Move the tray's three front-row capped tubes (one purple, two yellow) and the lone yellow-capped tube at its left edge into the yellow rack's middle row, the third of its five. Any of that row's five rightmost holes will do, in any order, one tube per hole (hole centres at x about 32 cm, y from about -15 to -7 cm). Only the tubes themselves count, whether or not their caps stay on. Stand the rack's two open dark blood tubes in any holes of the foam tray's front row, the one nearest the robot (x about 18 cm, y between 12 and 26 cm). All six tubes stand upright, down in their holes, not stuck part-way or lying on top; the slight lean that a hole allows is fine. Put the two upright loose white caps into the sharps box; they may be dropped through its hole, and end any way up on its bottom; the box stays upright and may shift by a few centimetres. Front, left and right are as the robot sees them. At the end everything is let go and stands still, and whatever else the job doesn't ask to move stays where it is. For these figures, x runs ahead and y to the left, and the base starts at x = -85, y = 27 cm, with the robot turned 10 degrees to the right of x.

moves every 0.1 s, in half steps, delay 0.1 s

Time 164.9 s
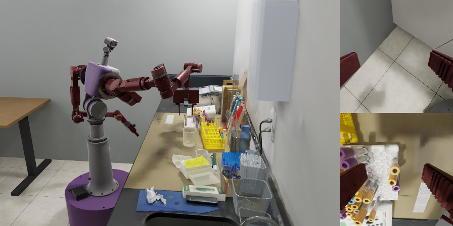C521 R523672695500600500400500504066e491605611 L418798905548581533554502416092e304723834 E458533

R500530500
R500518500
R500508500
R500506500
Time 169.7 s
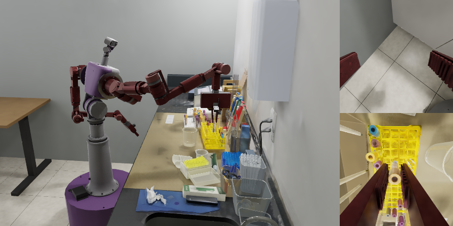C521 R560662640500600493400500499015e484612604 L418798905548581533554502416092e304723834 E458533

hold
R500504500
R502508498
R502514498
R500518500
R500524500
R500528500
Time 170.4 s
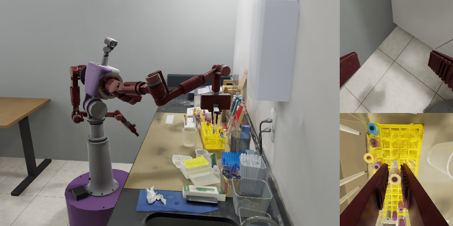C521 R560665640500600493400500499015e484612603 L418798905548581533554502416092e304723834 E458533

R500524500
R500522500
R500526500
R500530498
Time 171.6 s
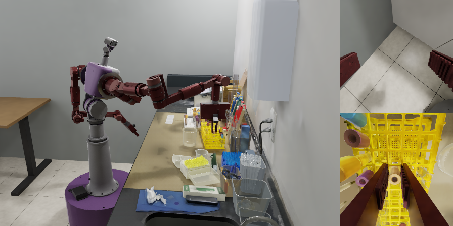C521 R560679640500600493400500499023e483616601 L418798905548581533554502416092e304723834 E458533

hold
hold
hold
hold
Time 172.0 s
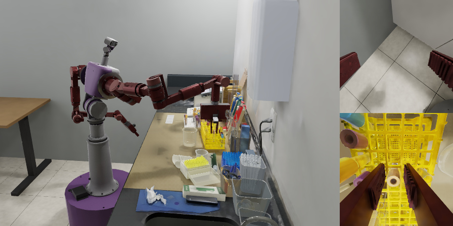C521 R560679640500600493400500499023e483616602 L418798905548581533554502416092e304723834 E458533

hold
R500474500
R500448500
R498456504500500500505
R497474504500500500505
R487480512
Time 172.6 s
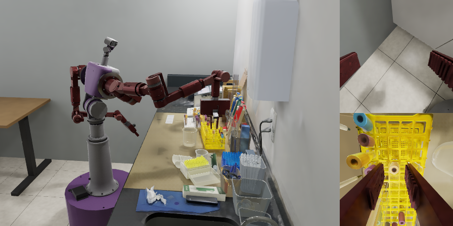C521 R559672641500600493400500499027e483615602 L418798905548581533554502416092e304723834 E458533

R480480518
R487488512
R496498502
hold
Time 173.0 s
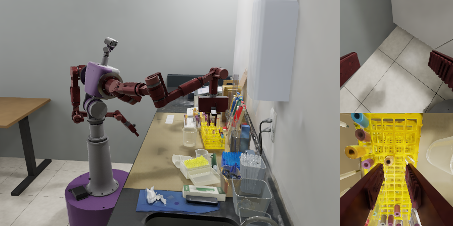C521 R557669643500600493400500499027e483614602 L418798905548581533554502416092e304723834 E458533

hold
R516508514503500496500e502500502
R543524543513500488500e507500505
R546526551514500486500e507500505
R523514525507500493500e502500502
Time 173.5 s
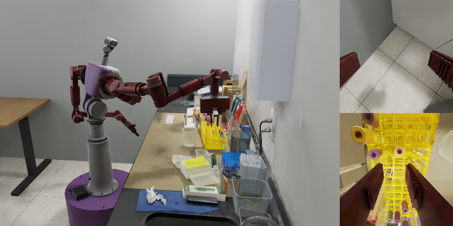C521 R562672648505600498400505500027e484614602 L419798905548581533554502416092e304723834 E458533

R505504505
hold
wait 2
R500508502
R500518502
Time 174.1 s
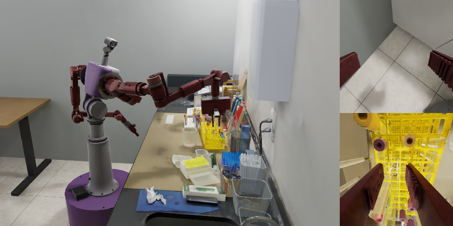C521 R564673650507600500400507500027e484615603 L418798905548581533554502416092e304723834 E458533

R500524502
R502528500
R500520500
R500510500
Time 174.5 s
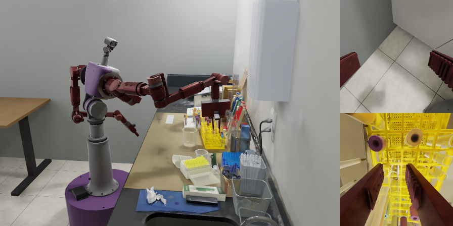C521 R565677650507600500400507500027e484615602 L418798905548581533554502416092e304723834 E458533

R500504500
R500502500502498500479
R500502500502498500479
R500500500500500500495
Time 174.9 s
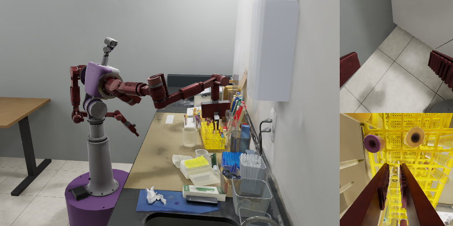C521 R565678650507600501400507500012e483616602 L418798905548581533554502416092e304723834 E458533

hold
hold
hold
R498474500
R496444500
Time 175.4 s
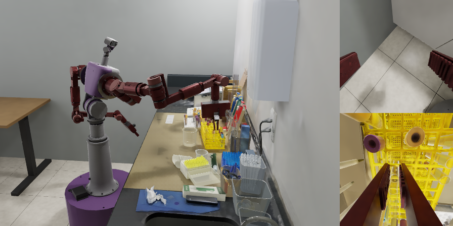C521 R564678650507600501400507500011e484615602 L418798905548581533554502416092e304723834 E458533

R496420500
R494408501
R481404510
R468404518
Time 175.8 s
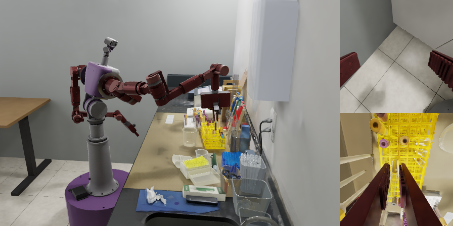C521 R563662651507600500400507499011e484612604 L418798905548581533554502416092e304723834 E458533

R453424526
R439444531
R435452532
R435452532
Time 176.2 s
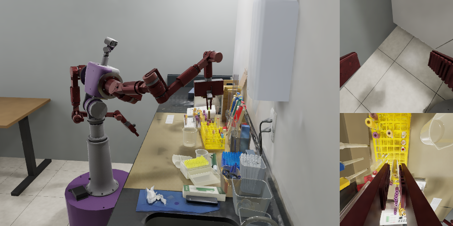C521 R550645657507600500400507500011e484609604 L418798905548581533554502416092e304723834 E458533

R462472519
R491492505
hold
hold
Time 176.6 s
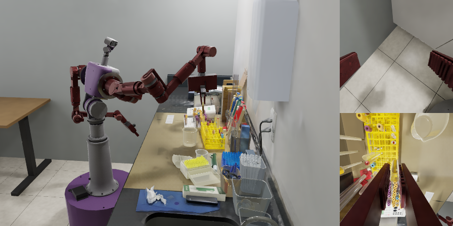C521 R545642660508600501400508499011e483609604 L418798905548581533554502416092e304723834 E458533

R498510516498500498500e502498502
R489540558498502498500e507492507
R468578603498502500500e514484514
R439608626497502504500e521482522
R410618622499502508500e523482523
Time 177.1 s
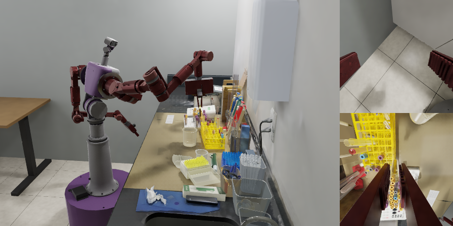C521 R540653675508600499400508502011e485607606 L419798905548581533554502416092e304723834 E458533

R401608597501502512500e519486520
R428570557499502510500e514492514
R470528522e507496507
R495506505
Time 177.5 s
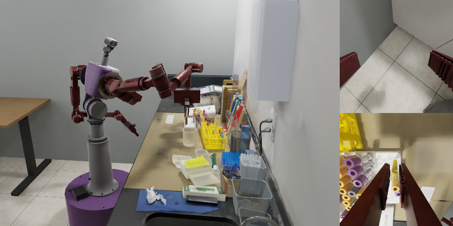C521 R524672692501600499400501503011e489604610 L418798905548581533554502416092e304723834 E458533

hold
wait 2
R500506500
R498514500
R498518500
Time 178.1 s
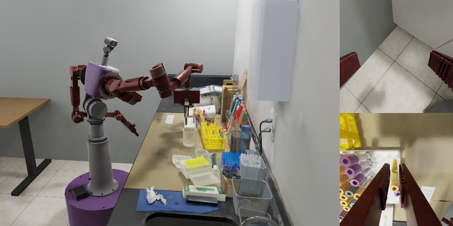C521 R524672692501600499400501503011e489604610 L418798905548581533554502416092e304723834 E458533

R500520500
R500518500
R500516500
R500514498
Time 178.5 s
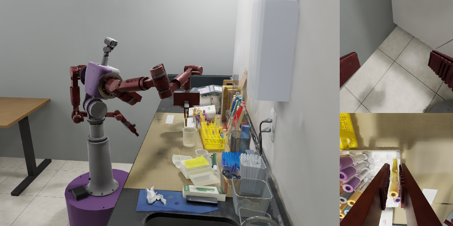C521 R524676692501600499400501503011e489605609 L418798905548581533554502416092e304723834 E458533

R500508498
R502504500500500500512
R502502500500500500512e498490502
Re498490502
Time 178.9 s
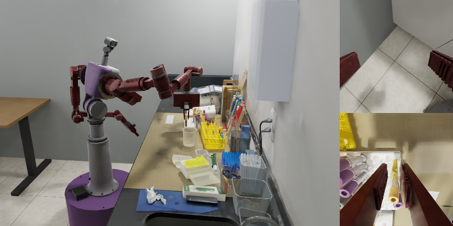C521 R524678692501600499400501504019e489605609 L418798905548581533554502416092e304723834 E458533

hold
hold
hold
R500474500
R500448500
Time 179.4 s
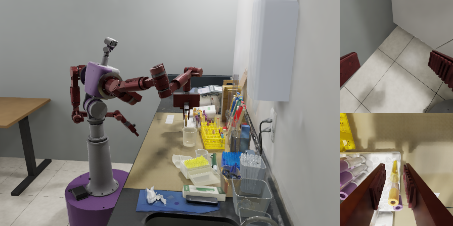C521 R524677692501600499400501504022e489604609 L418798905548581533554502416092e304723834 E458533

R501456506500500500506
R501474508500500500506
R502480518
R503482526
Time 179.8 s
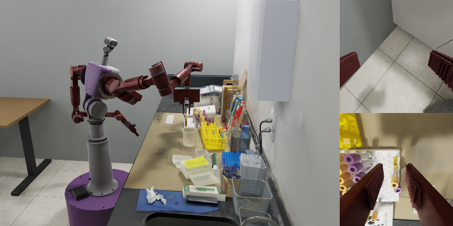C521 R524668694501600499400501503027e489601611 L418798905548581533554502416092e304723834 E458533

R502490518
R500498504
hold
hold
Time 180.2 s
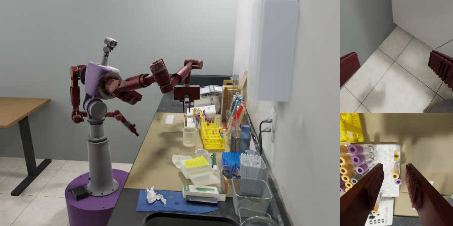C521 R524667696501600498400501503027e491599614 L418798905548581533554502416092e304723834 E458533

R501508510e505498505
R501522526502500502500e514496514
R502526530e514496516
R502514516e507498509
R500504504
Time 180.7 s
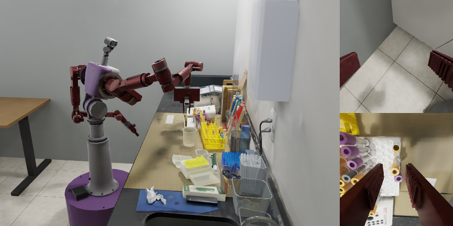C521 R524671700500600500400500503027e493599616 L418798905548581533554502416092e304723834 E458533

hold
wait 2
R500512500
R500522502500502498500
R500526502
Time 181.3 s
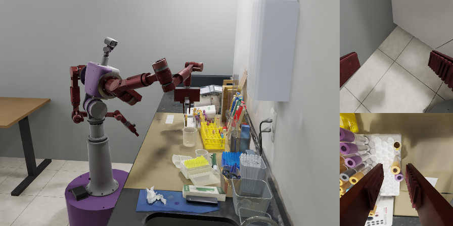C521 R525672701500600500400500504027e493599616 L418798905548581533554502416092e304723834 E458533

R500528500
R500520500
R500510500
R500506500
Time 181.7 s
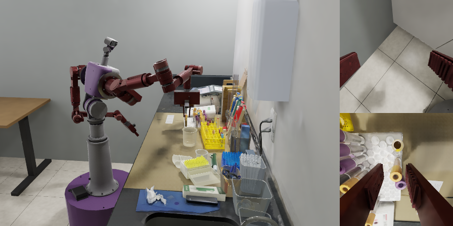C521 R525676701501600500400501504027e493599616 L418798905548581533554502416092e304723834 E458533

R500504500500500500482e496488502
R500502500500500500482e496486502
R500498500500500500493
R500498500500500500495
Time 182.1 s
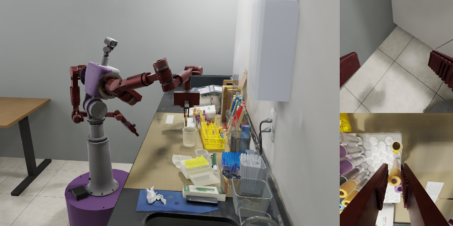C521 R524678700501600500400501505015e493598616 L418798905548581533554502416092e304723834 E458533

R500500500500500500495
R500500500500500500495
R500472500500500500504
R500444500
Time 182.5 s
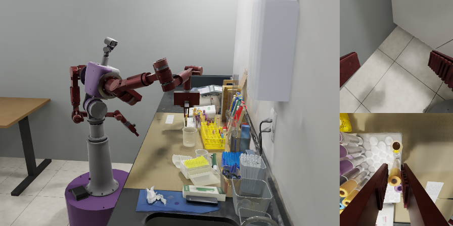C521 R524677701501600500400501505015e493598616 L418798905548581533554502416092e304723834 E458533

R500420502
R500406500
R508402485
R517404470
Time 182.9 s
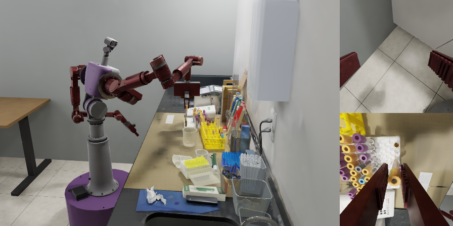C521 R525657699501600499400501505015e491594616 L418798905548581533554502416092e304723834 E458533

R527426453e478484486
R533446440e476494481
R535452436
R535452436
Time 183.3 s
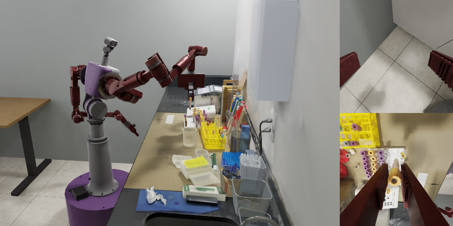C521 R532643688501600500400501504015e487592614 L418798905548581533554502416092e304723834 E458533

R520472463
R505492489
hold
hold
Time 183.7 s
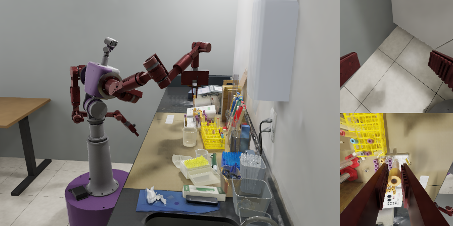C521 R535640683501600500400501505015e486593612 L418798905548581533554502416092e304723834 E458533

hold
R509502493e500504498
R533506472502498498500e499518490
R559512441503496496500e495534478
R578522410504496496500e493548471
R583532386504498496500e490556469
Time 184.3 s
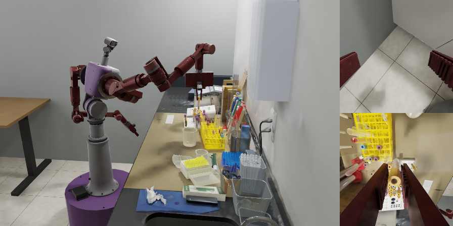C521 R543641675503600501400503502015e486598610 L418798905548581533554502416092e304723834 E458533

R575544368e488560467
R559552364500500502500e486558469
R541554372498498504500e487552475
R524548396e488542481
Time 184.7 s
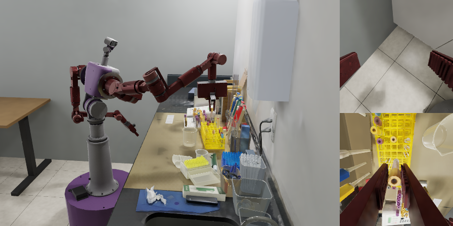C521 R558650648504600502400504499015e483609604 L418798905548581533554502416092e304723834 E458533

R511532436e490526487
R503512475e498508496
R502502496
hold
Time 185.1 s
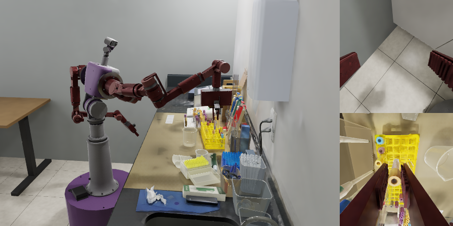C521 R560656635503600502400503500015e481614601 L418798905548581533554502416092e304723834 E458533

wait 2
R500514500e500504498
R500540500e495518493
R498544502e495524493
R498524500e498514496
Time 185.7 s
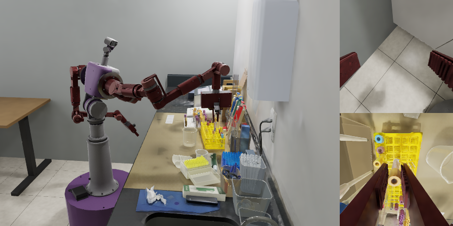C521 R560660636503600502400503499015e481616600 L418798905548581533554502416092e304723834 E458533

R500506500
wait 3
R500504498
R499508494
R500514496
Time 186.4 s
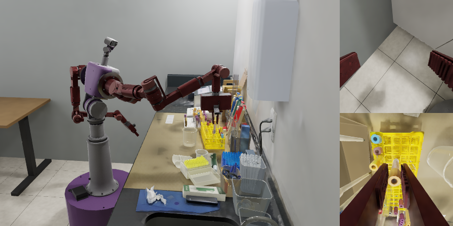C521 R560663635503600502400503500015e480618600 L418798905548581533554502416092e304723834 E458533

R500518500
R498524500
R498528500
R500524498
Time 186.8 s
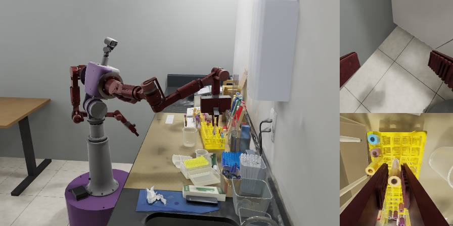C521 R560667635503600502400503499015e479619599 L418798905548581533554502416092e304723834 E458533

R500524498
R500526500
R500528500
R500530500
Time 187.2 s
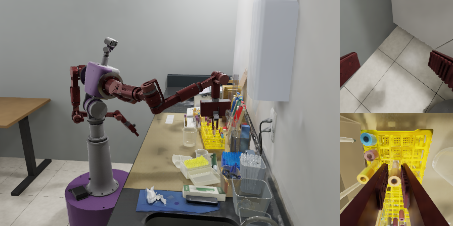C521 R560672635503600502400503499015e479621598 L418798905548581533554502416092e304723834 E458533

R500530500
R500530500
R498520500
R498512500
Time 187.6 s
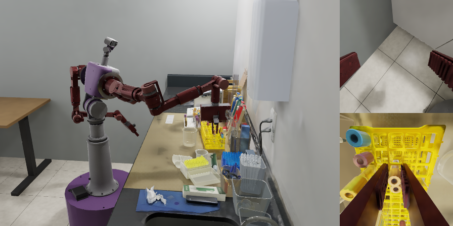C521 R560678635503600502400503499015e478623597 L418798905548581533554502416092e304723834 E458533

R500508500
R500504500500500500514
R500502500500500500507
hold
